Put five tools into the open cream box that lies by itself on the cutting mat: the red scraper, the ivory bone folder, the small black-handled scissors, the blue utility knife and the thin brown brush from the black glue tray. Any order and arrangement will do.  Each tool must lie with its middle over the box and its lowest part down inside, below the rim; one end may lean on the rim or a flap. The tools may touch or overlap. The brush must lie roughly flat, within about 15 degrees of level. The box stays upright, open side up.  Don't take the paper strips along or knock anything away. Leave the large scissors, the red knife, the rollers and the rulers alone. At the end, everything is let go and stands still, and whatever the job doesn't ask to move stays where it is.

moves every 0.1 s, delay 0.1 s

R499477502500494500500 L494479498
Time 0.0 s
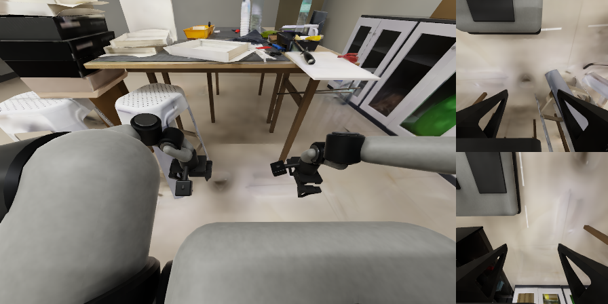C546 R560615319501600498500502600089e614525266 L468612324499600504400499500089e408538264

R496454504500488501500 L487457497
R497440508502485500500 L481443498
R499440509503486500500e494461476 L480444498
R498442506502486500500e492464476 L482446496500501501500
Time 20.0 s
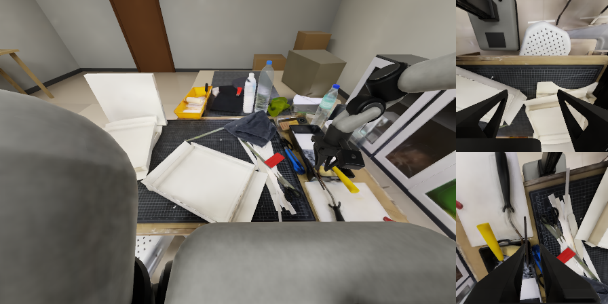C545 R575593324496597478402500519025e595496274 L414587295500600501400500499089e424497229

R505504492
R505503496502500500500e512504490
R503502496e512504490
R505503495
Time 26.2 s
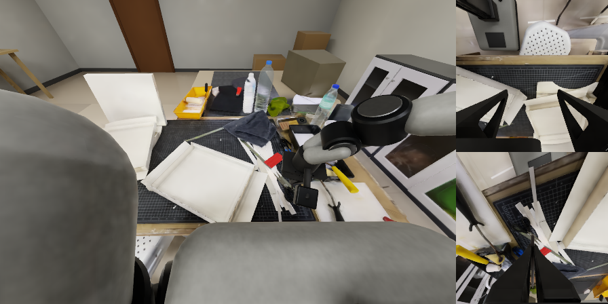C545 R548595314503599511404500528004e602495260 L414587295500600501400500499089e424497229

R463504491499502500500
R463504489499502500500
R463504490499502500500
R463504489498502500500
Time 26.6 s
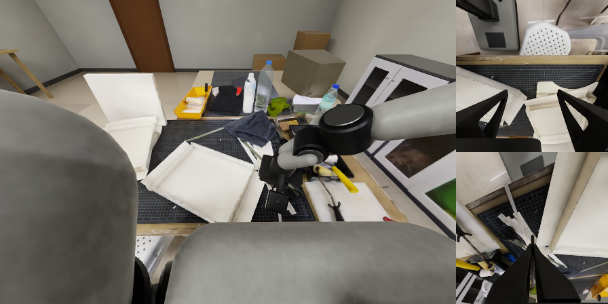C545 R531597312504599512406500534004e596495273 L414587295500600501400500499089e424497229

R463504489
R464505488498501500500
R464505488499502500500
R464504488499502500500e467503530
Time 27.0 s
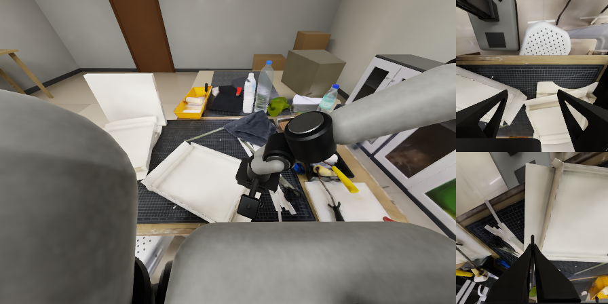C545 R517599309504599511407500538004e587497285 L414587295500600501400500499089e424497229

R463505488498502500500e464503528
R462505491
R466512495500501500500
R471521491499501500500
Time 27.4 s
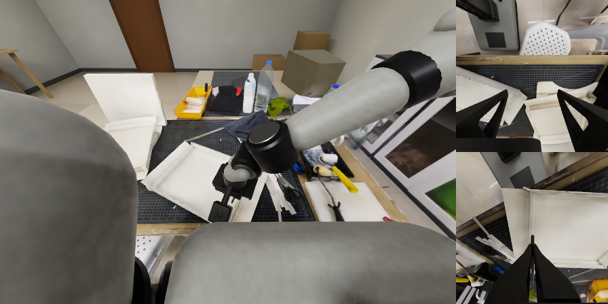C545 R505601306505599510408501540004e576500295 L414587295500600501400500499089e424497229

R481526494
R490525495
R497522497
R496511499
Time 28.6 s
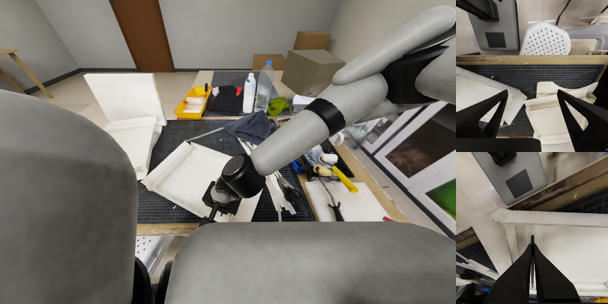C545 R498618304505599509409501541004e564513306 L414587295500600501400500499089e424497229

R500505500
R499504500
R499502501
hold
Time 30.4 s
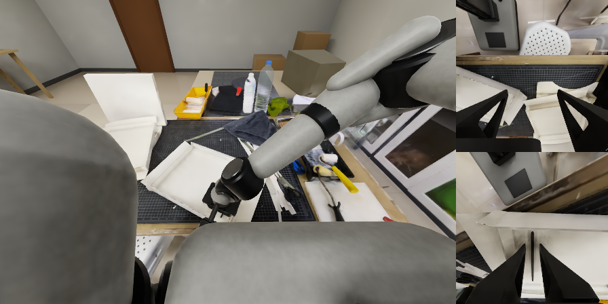C545 R499618304505599509409501541024e565512304 L414587295500600501400500499089e424497229

R520460507500495500500
R531478510499491500500
R539492509499490499500
R536496508499490499500
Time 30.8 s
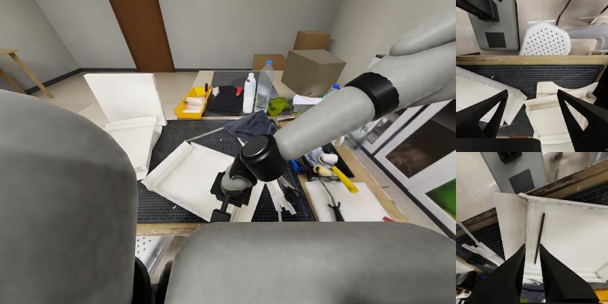C545 R506608306503600508405500531024e574503297 L414587295500600501400500499089e424497229

R534497508499489500500
R533498508499489500500
R534498511500490500500
R533498511500490500500
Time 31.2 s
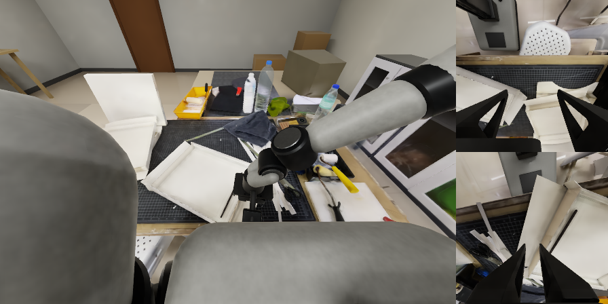C545 R520609307502600505401502514024e584499289 L414587295500600501400500499089e424497229

R534498510499490500500
R534498510499489500500
R534498509500489500500
R533498509500489500500
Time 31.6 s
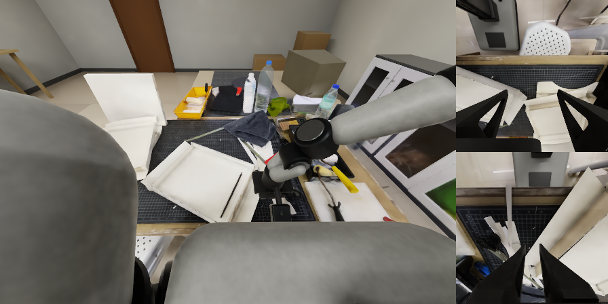C545 R533609310501600504400501497024e590497282 L414587295500600501400500499089e424497229

R533498508499489500500e517503486
R534498509499490500500e518505487
R530499507498491501500
R525499505499492501500
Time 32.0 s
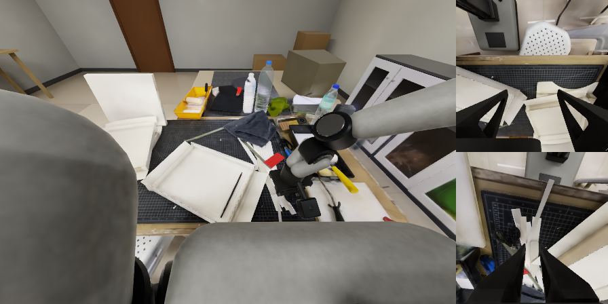C545 R548609313501600502402501478024e595498277 L414587295500600501400500499089e424497229

R520499504499494500500
R512499502499497500500
R511499502500497500500e508504496
R511499501499496500500e509505496
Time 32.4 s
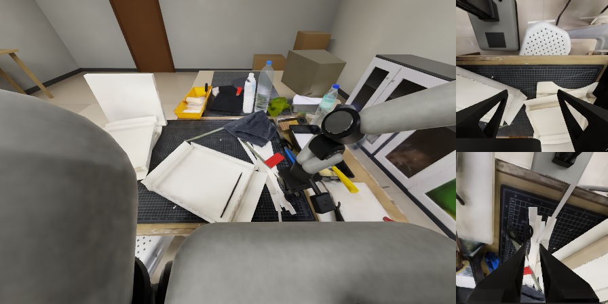C545 R553609314501600502404501471024e597498275 L414587295500600501400500499089e424497229

R510499501
R508499502500498501500
R508498502
R508498502500498500500
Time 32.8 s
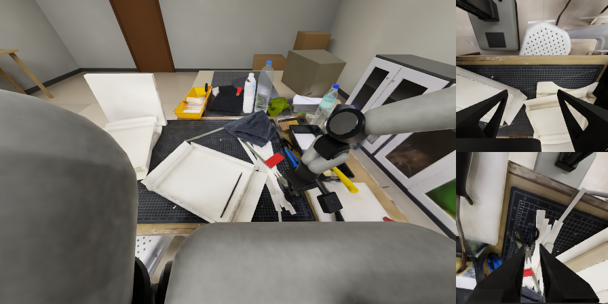C545 R556610314500600501406500467024e599499274 L414587295500600501400500499089e424497229

R507498502
R507499502499499500500
R506499501499498500500
R504498502
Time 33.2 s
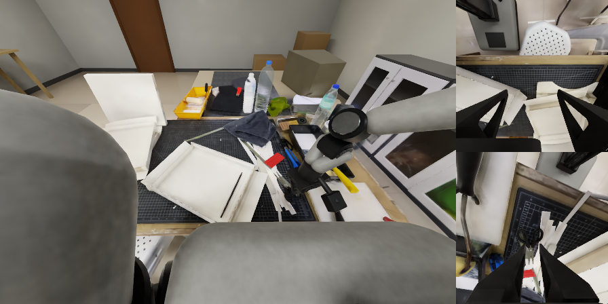C545 R559610315500600500407500464024e599500274 L414587295500600501400500499089e424497229

R502497502
R501497502
R501498501
R501498501
R501498501
R501498501
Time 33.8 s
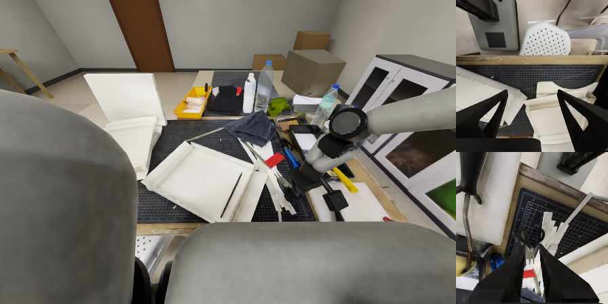C545 R559610315500600500407500464024e599500274 L414587295500600501400500499089e424497229

hold
hold
R501506500500500500540
R501514501500500500540
R499517500500501500535
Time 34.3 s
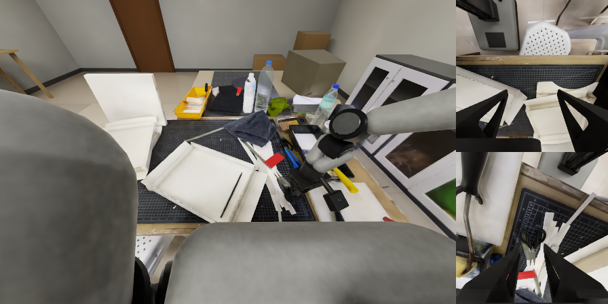C545 R560612315500600500407500464058e600501275 L414587295500600501400500499089e424497229

R498515500500500500515
R499512499500500500506
R500507499
R500506499
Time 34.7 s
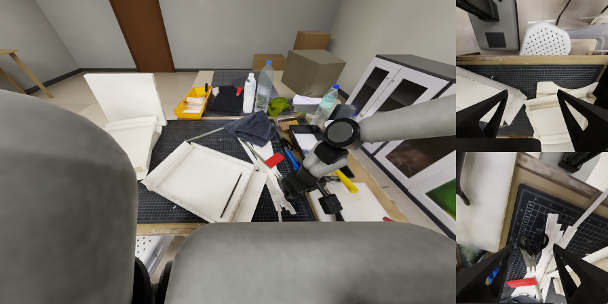C545 R560616315499600500406499465072e600503277 L414587295500600501400500499089e424497229

R499506500
R500507499e503507504
R500506499e504507503
R499505500
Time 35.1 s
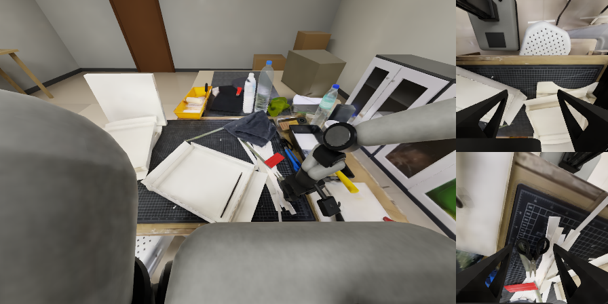C545 R560619315499600500407499464072e600505278 L414587295500600501400500499089e424497229

R500505500
R499504500
R500501502
R500500502
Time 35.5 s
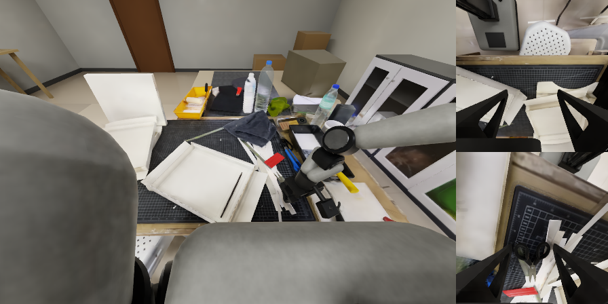C545 R560621314499600499406499465072e601507279 L414587295500600501400500499089e424497229

R500499502
hold
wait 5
R500499500500499500495
R500499500500499500495
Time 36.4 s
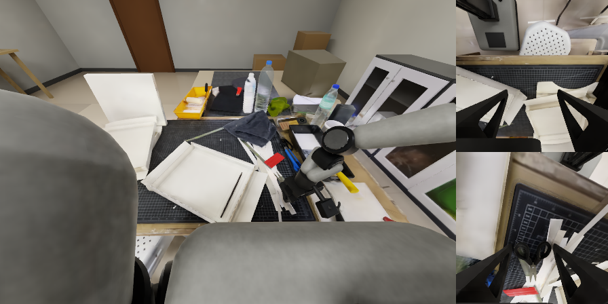C545 R560621315500600500407500464072e601507279 L414587295500600501400500499089e424497229

R499499499500500500492
R499499499500500500492
R499499500500500500492
R499499500500500500492
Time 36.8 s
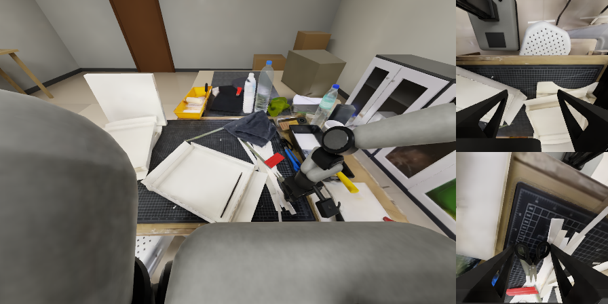C545 R560621315500600500407500464059e601507279 L414587295500600501400500499089e424497229

R500499499500500500492
R500499499500500500492
R500499500500500500492
R500499501500500500495
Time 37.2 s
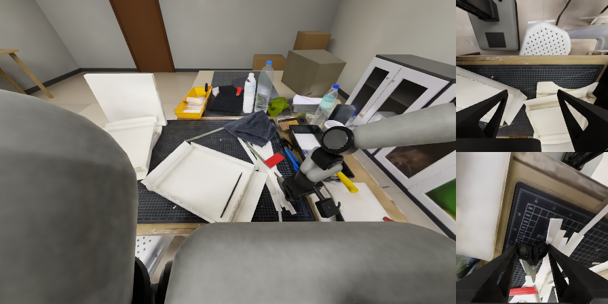C545 R559621315500600500407500464053e601506279 L414587295500600501400500499089e424497229

R499476500500500500495
R497453499500500500506
R484451503501503500500
R473465505501506500500
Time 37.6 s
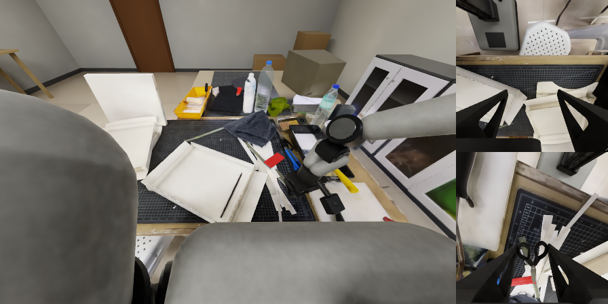C545 R558611315500600500406500466053e600502276 L414587295500600501400500499089e424497229

R466485499500507500500
R463494499500507500500
R463497499500507500500
R463498500500507500500
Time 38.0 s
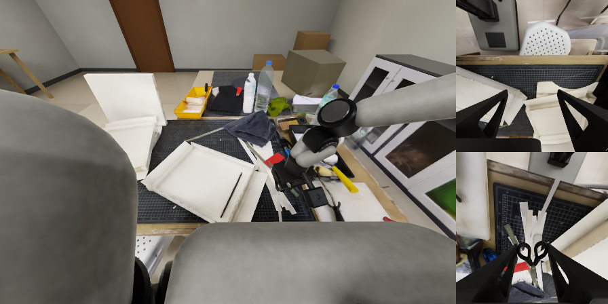C545 R546605316500600500403500477053e597499277 L414587295500600501400500499089e424497229

R464499498499507500500
R463498498500507501500
R463500496499507501500
R463500497499507500500
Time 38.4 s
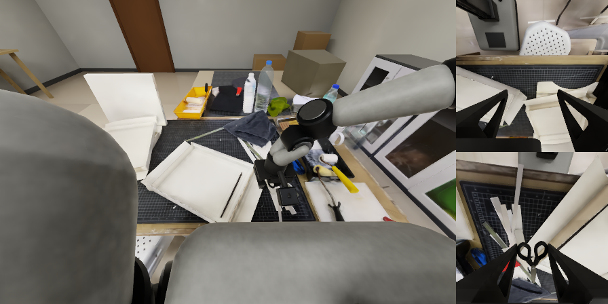C545 R530605317500600501400500491053e591500285 L414587295500600501400500499089e424497229

R463499497499507500500
R463499496499507501500e487510520
R463500496499507501500e487511520
R464501495499507500500
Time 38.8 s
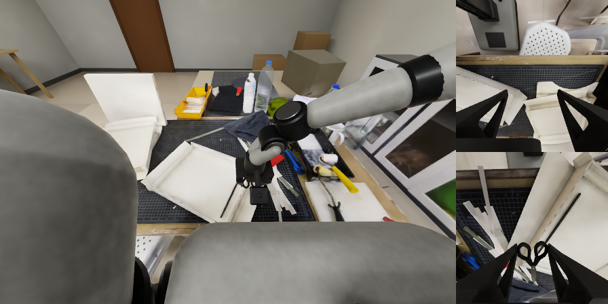C545 R517604317500600502400500502053e585502291 L414587295500600501400500499089e424497229

R463500495499507500500
R463499497499507501500
R464500497499507501500
R464500499500508500500
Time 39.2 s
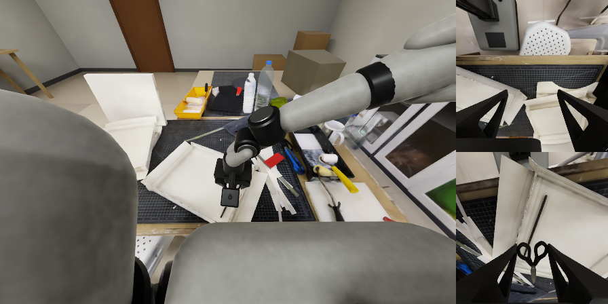C545 R503605316500600501401500513053e577506298 L414587295500600501400500499089e424497229

R463499498499508500500
R463499497499507500500
R464500498500507500500
R463500497499508501500
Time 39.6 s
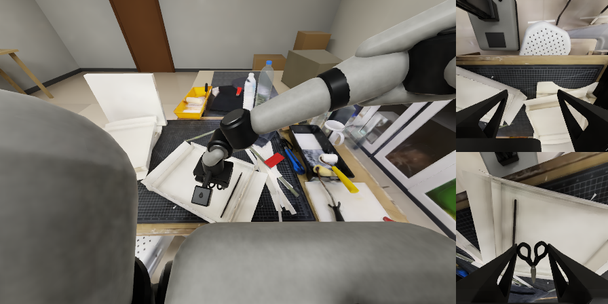C545 R487605317501600501404501527053e566511305 L414587295500600501400500499089e424497229

R462499497499508501500e473516512
R463499498499508500500
R464504497499507500500
R464508496499507501500
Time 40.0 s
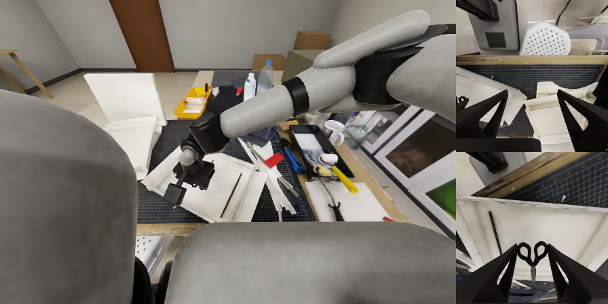C545 R475605317501600501407500538053e556516309 L414587295500600501400500499089e424497229

R473516495499504501500
R482518496
R489518498
R494510500
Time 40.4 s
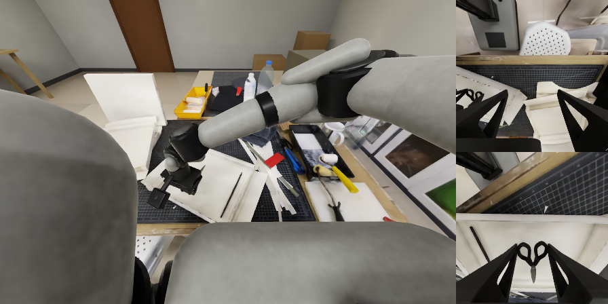C545 R466611316501600500410501543053e547522310 L414587295500600501400500499089e424497229

R496508499
R497509500
R498511501
R498508501
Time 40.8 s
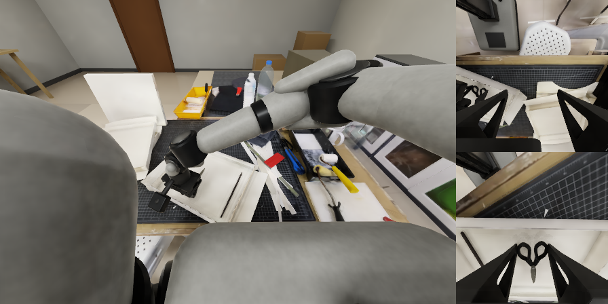C545 R465615316501600500410501543053e545525311 L414587295500600501400500499089e424497229

R498506500
R498505500
R497505501
R498505500
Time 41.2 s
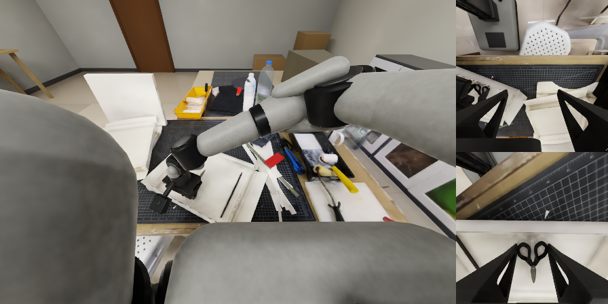C545 R465618316501600500410501543053e544526311 L414587295500600501400500499089e424497229

R498505500
R498503500
R498501501
R498500500
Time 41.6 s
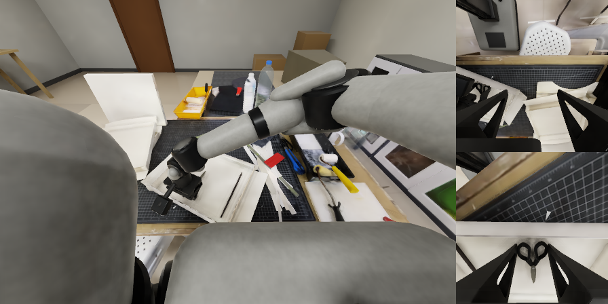C545 R465620316501600500410501543053e544527311 L414587295500600501400500499089e424497229

R498500500
R498500500
R498500500
hold
hold
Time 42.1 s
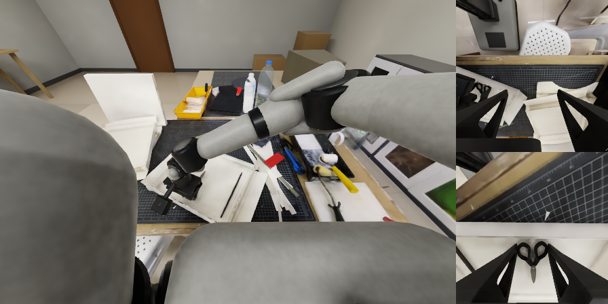C545 R465620316501600500410500543053e544528311 L414587295500600501400500499089e424497229

hold
R499499500500500500514
R500499500500500500514
R500499500500500500509
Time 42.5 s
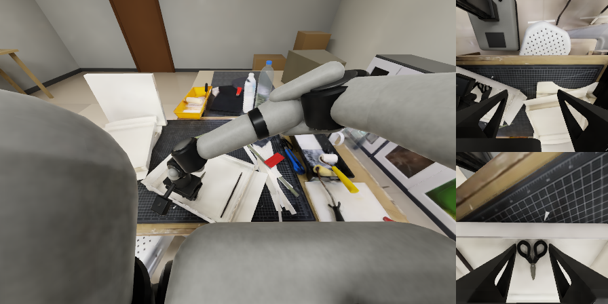C545 R465620316500600500410500543061e544528311 L414587295500600501400500499089e424497229

hold
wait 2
R505477500
R509456500
R520459504501498500500
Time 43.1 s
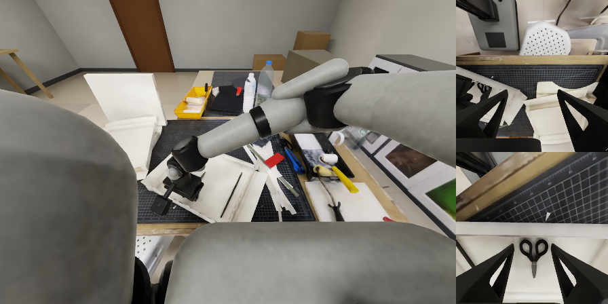C545 R465613315499600500409499542065e547525310 L414587295500600501400500499089e424497229

R533479507501495499500
R540494505499493498500
R538497506500493499500
R536498505501493499500
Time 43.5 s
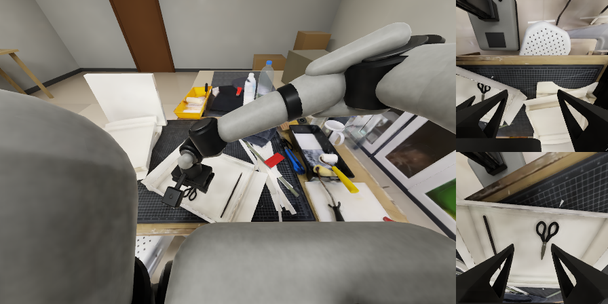C545 R476608316500600500406500534065e557517309 L414587295500600501400500499089e424497229

R536499504501493499500
R535498504501493500500
R535497504500493500500
R535498504500493500500e530492488
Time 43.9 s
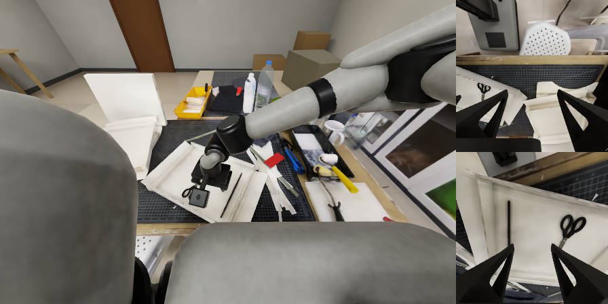C545 R492609317501600500402501522065e570513305 L414587295500600501400500499089e424497229

R535497505501493500500e529493487
R535499503500493500500
R535499502500493500500
R534497503500493500500
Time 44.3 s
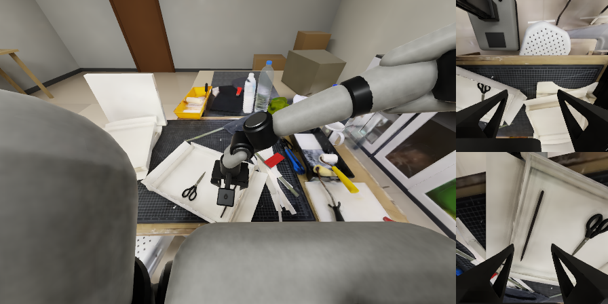C545 R506609318500600500401500511065e580510300 L414587295500600501400500499089e424497229

R534497504500492500500
R534498504501492500500
R535498504501493500500
R535497504501493500500
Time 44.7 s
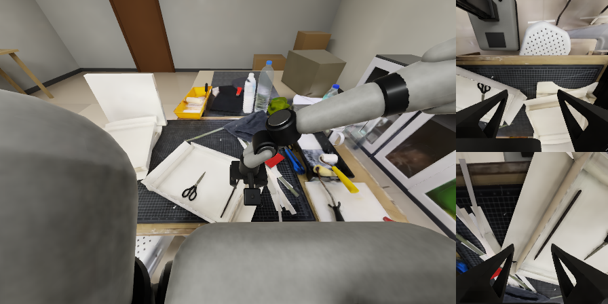C545 R518610318500600500400500500065e587508294 L414587295500600501400500499089e424497229

R535497505501494500500
R521497504500497500500
R519497505500497500500
R520497503501495500500
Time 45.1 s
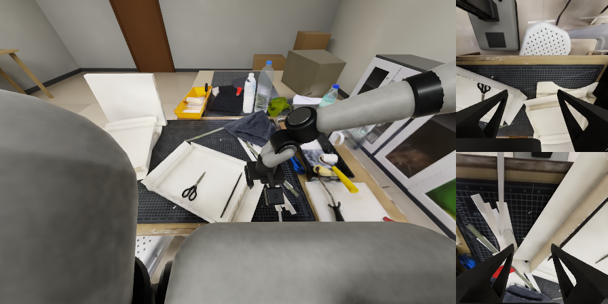C545 R529610319500600499401499490065e592506289 L414587295500600501400500499089e424497229

R523498504501496500500
R514497503
R511497503501499500500
R511497502501498500500
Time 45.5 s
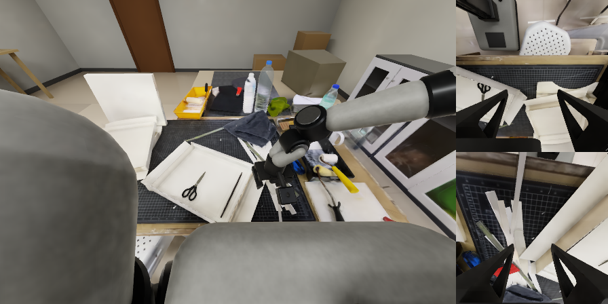C545 R535610320499600500401499485065e594505286 L414587295500600501400500499089e424497229

R512498502500498499500
R510497502
R508497503501499500500
R508497502
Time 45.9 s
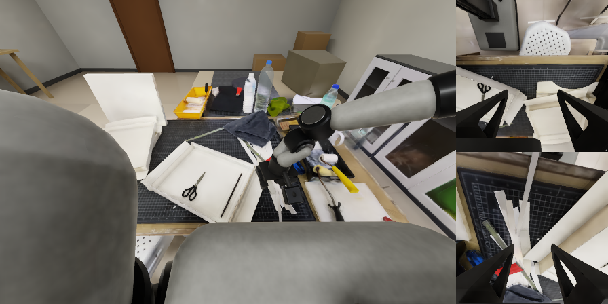C545 R538610320500600500401500483065e595505285 L414587295500600501400500499089e424497229

R507498502500499500500
R507497502
R507497502501499500500
R505497502
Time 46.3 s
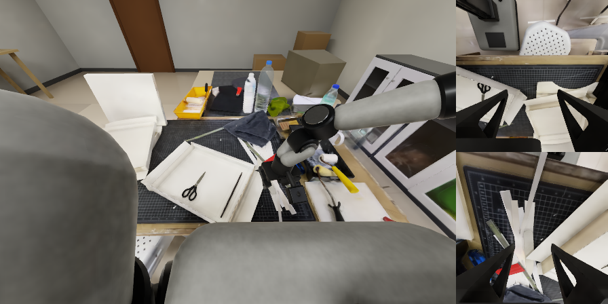C545 R540610320499600500402499481065e596505284 L414587295500600501400500499089e424497229

R503497501
R501497500
R501497500
R501497501
R501498501
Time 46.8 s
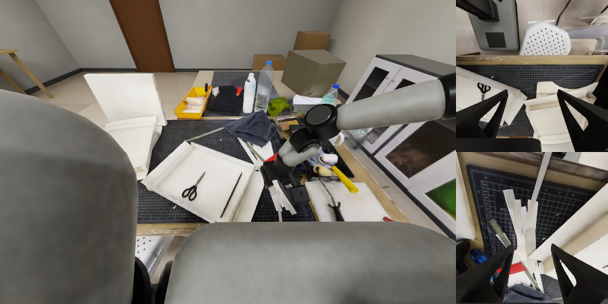C545 R541610320500600500402500481065e596505284 L414587295500600501400500499089e424497229

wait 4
R501506502500500500495
R502513503500500500495
R501511502499500500492
R499512500499500500492
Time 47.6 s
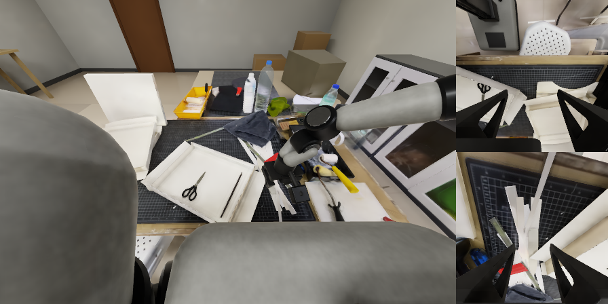C545 R543612321500600501402500481059e597505284 L414587295500600501400500499089e424497229

R498512501500500500492
R499513500500500500492
R499508499499500500492
R499506500499500500492
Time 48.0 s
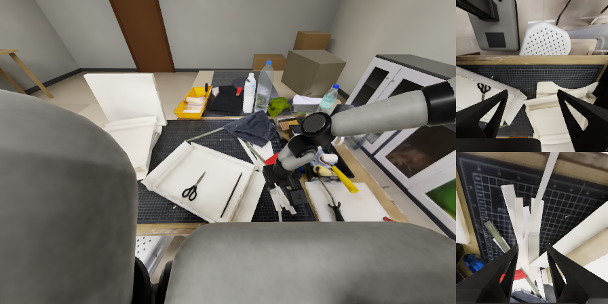C545 R543616321500600501402500480047e596508286 L414587295500600501400500499089e424497229

R498506500500500500494
R498507499
R498507499
R498507500
